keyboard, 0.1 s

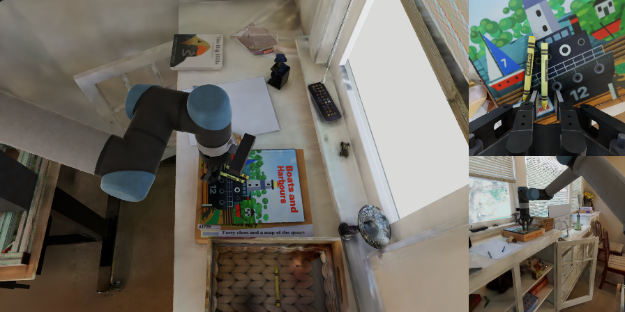R -48 714 317, 0 100 0, -38 0 -92, 21. Camera 800, -1 89 45, 100 1 0

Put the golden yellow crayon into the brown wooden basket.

> x21
